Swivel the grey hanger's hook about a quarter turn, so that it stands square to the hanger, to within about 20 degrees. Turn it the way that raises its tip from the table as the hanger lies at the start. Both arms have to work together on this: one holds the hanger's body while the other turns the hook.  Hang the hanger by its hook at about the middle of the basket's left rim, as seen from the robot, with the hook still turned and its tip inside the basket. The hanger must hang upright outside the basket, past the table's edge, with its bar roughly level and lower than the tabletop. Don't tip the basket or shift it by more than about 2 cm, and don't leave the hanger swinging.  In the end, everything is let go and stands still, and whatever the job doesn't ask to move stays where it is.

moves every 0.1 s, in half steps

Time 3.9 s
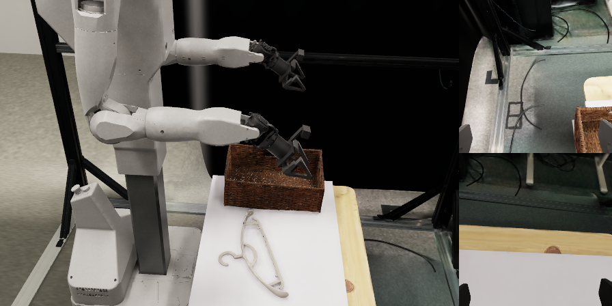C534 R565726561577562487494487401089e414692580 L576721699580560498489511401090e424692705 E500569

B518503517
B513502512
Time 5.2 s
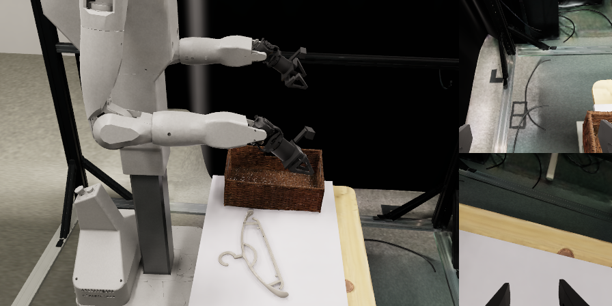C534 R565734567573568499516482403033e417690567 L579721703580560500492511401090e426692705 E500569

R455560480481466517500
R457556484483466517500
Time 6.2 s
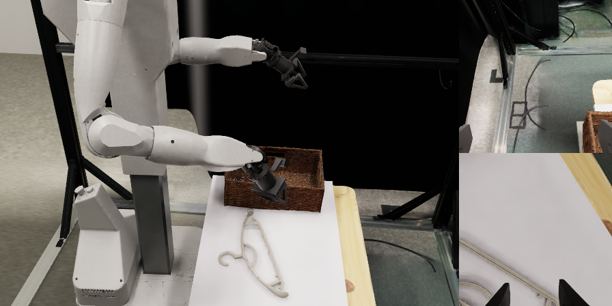C534 R544762566546587515572473436033e419678535 L579721703580560500492511401090e426692705 E500569

R471550485485466515500
R473550483485466515500
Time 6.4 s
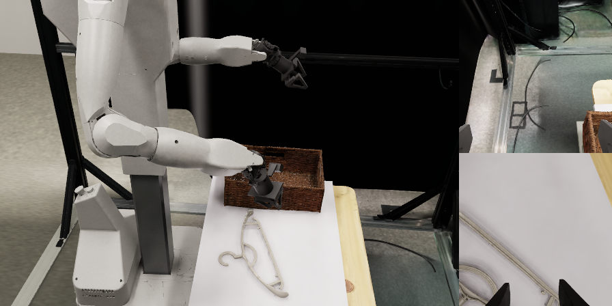C534 R539769566537591516583475450033e423675531 L579721703580560500492511401090e426692705 E500569

R473550483483466515500
R475550485483466515500
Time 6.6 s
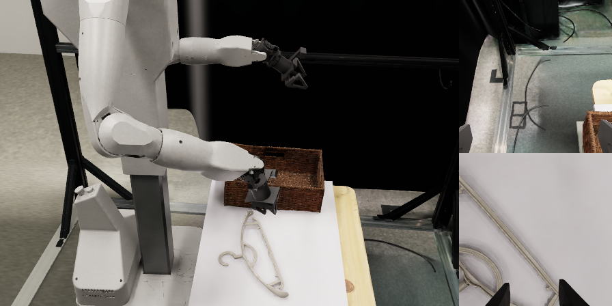C534 R535775565530594515590478463033e426674530 L579721703580560500492511401090e426692705 E500569

R477550487485466515500
R479550489485468515500
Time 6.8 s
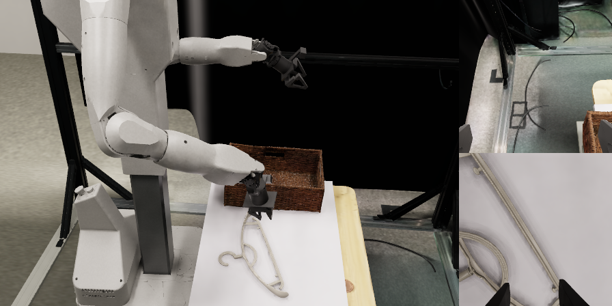C534 R532781565522597513595481475033e429674529 L579721703580560500492511401090e426692705 E500569

R481550489485468515500
R482552491485466515500
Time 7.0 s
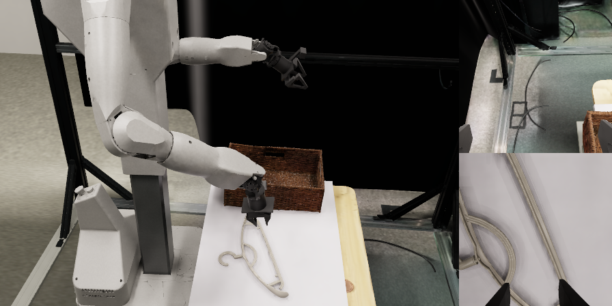C534 R529786563515598510598486488033e433673530 L579721703580560500492511401090e426692705 E500569

R486548495487468513500
R496530500492480506500
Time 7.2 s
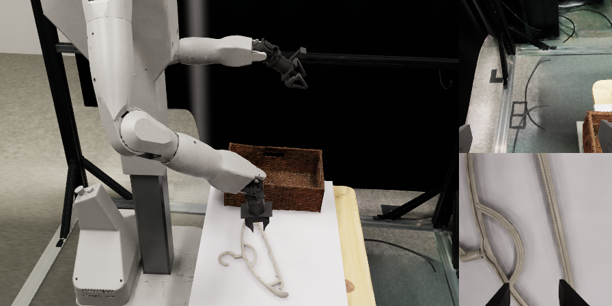C534 R527791563510599507599490498033e436674531 L579721703580560500492511401090e426692705 E500569

R500524502494486506500
R496528498492484508500
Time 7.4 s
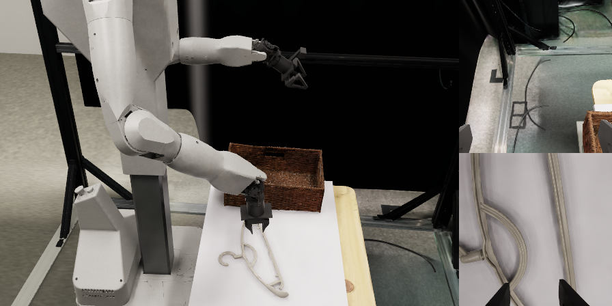C534 R526794563507600506600492504033e438674533 L579721703580560500492511401090e426692705 E500569

R498528498492484506500
R500520504496486504500
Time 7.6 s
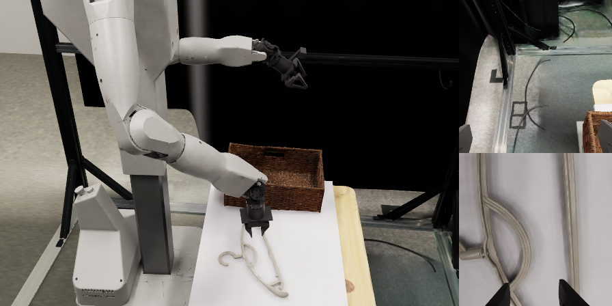C534 R525796563505600504599495509033e441675534 L579721703580560500492511401090e426692705 E500569

R498516504496490504500
R500514500496492504500
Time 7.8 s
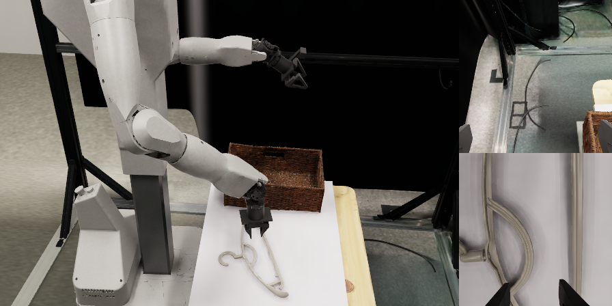C534 R525798563503600503599496512033e442675535 L579721703580560500492511401090e426692705 E500569

R502514500496492504500
R502514500496492504500
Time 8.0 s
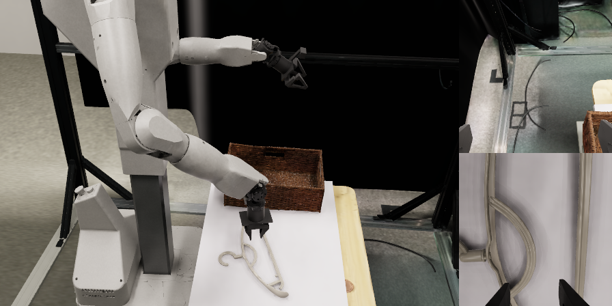C534 R524800562502600501599498515033e443676537 L579721703580560500492511401090e426692705 E500569

R502512502496492504500
R502510502498494502500
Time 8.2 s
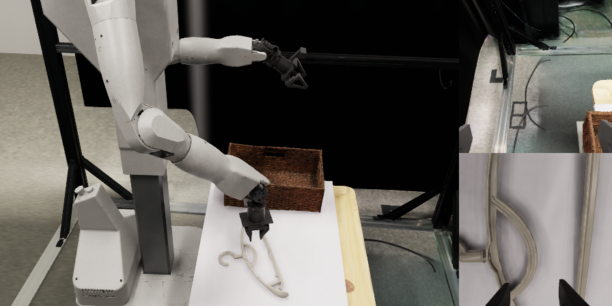C534 R524801563500600500598500517033e444676538 L579721703580560500492511401090e426692705 E500569

R502504502
hold
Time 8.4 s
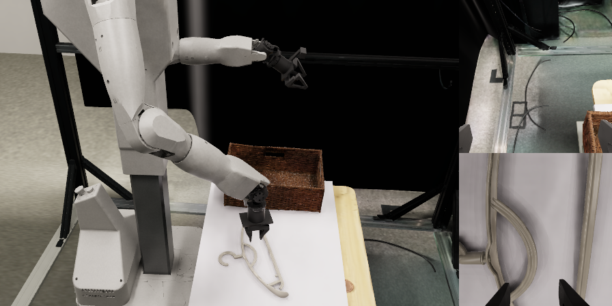C534 R524801563500600500598500518033e445676538 L579721703580560500492511401090e426692705 E500569

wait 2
R500508496
R500516492500498500500
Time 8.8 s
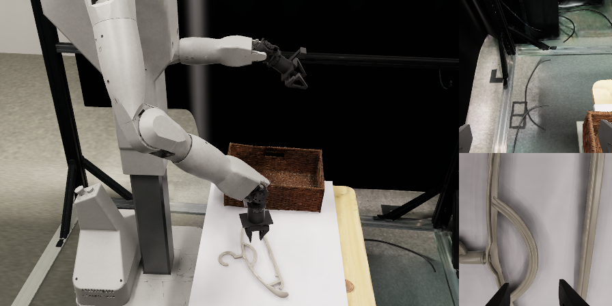C534 R524802562500600500598500518033e445676539 L579721703580560500492511401090e426692705 E500569

R499530488498496500500
R500536492
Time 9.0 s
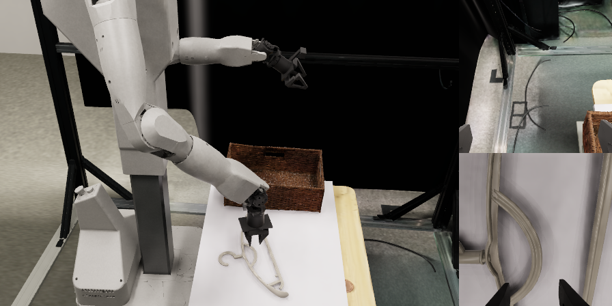C534 R524805560500600499598500520033e446677540 L579721703580560500492511401090e426692705 E500569

R502528498
R502522504502498500500
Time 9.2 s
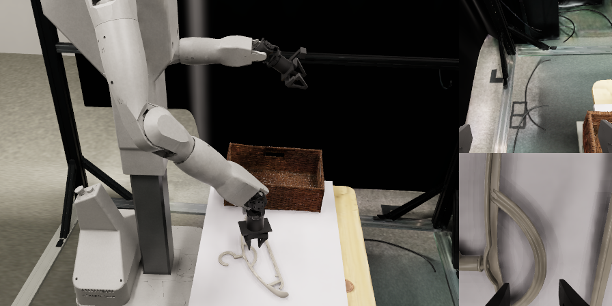C534 R523808560499600499598501520033e447678543 L579721703580560500492511401090e426692705 E500569

R504522502
R504520500
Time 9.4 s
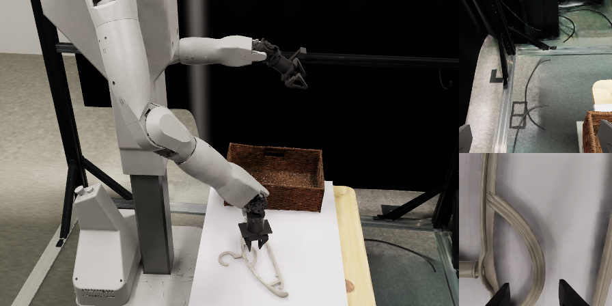C534 R524810560500600500598501521033e448678545 L579721703580560500492511401090e426692705 E500569

R502518502
R502514504
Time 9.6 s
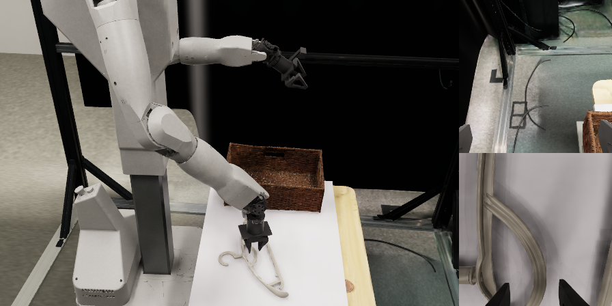C534 R523812560499600500598501521033e449679546 L579721703580560500492511401090e426692705 E500569

R502512502
R502512502
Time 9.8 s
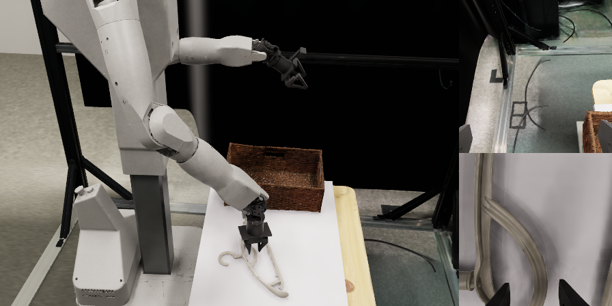C534 R523813560499600500598501521033e450679548 L579721703580560500492511401090e426692705 E500569

R504514502
R502510502
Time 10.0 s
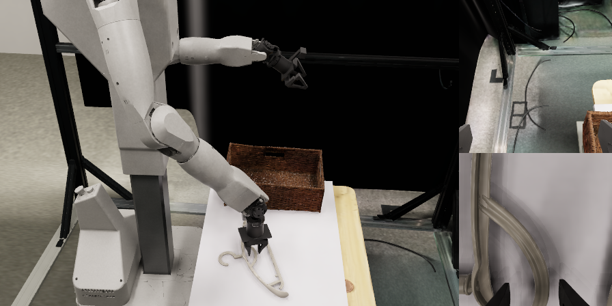C534 R523815559499600500598501520033e450680549 L579721703580560500492511401090e426692705 E500569

R504504506500498500467
R502500502500498500467
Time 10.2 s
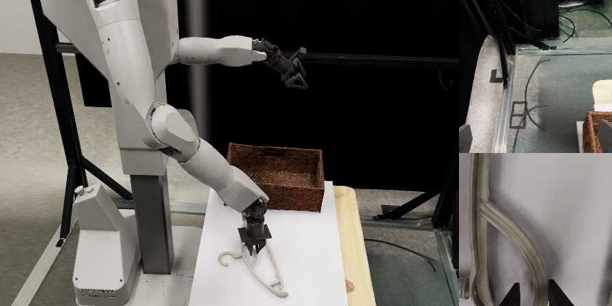C534 R523815560499600500598501521015e451680549 L579721703580560500492511401090e426692705 E500569

R504498502500498498481
R502498502500500500491
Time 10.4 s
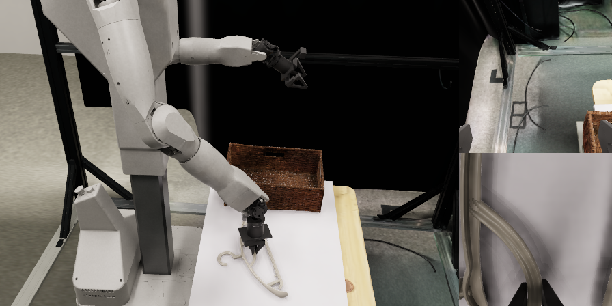C534 R524815560499600500598501521010e451680550 L579721703580560500492511401090e426692705 E500569

R502500500500500500491
R500500500500500500491
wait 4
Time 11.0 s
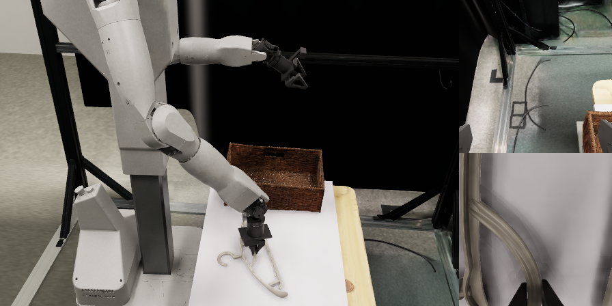C534 R524815560499600500598501521010e451680550 L579721703580560500492511401090e426692705 E500569

R500484500 L489502489504506500460
R500470500 L481502479508512498460
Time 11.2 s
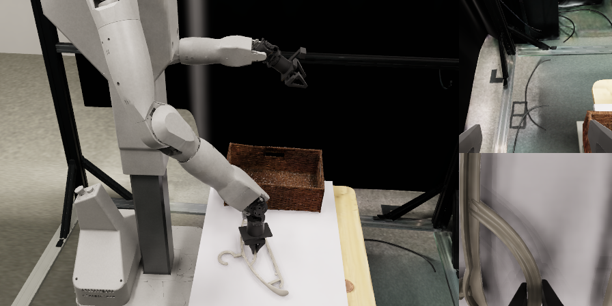C534 R524814561500600500598500522010e451680549 L578721703580560500492511401075e426692705 E500569

R500446500 L466504464514522497463
R498432492 L456506452518530497484
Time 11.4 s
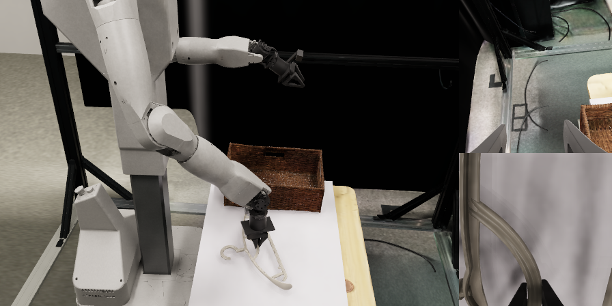C534 R526807562501600500597499523010e449678543 L575721697581559495482517403039e422691710 E500569

R494456490 L469504474512520497500
R492458492 L469504480512518497500
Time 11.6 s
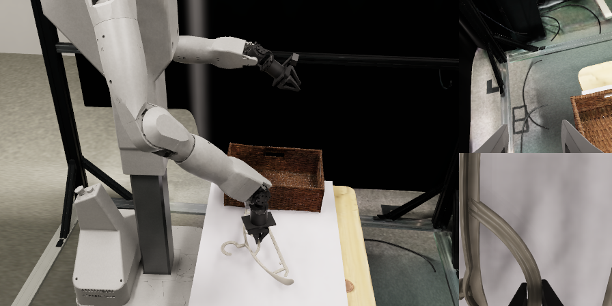C534 R526802560501600499597499523010e446676538 L571722694581559492475521406038e419690715 E500569

R492444502 L464502466516524497500
R495454510 L474498469512518497500
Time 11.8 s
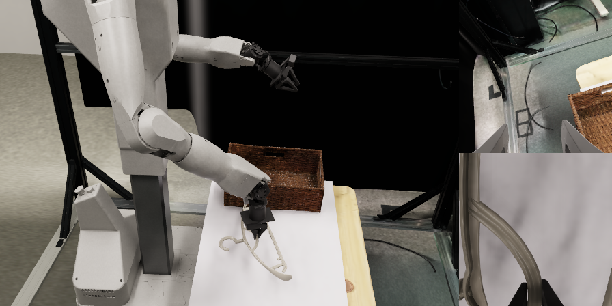C534 R525797562500600500597500523010e445675535 L568722690580558488468526409038e418690718 E500569

R502452502 L469506472512520497500
R498442500 L464504464516524497500
